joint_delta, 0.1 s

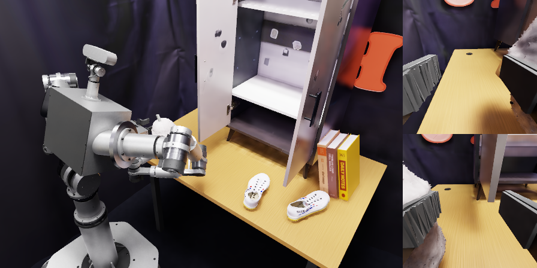R joints -28 94 -7 -98 131 -126 -85, 511 -106 176, 99 3 -10, 3 -100 0, 70. L joints 68 108 -34 -94 92 78 -78, 510 114 172, 99 -3 -11, -3 -100 0, 71. Base. Camera -328 -984 1033, 62 55 -56, 66 -75 0

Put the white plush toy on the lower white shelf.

R495501486486492490494502 L485497538510491553498501
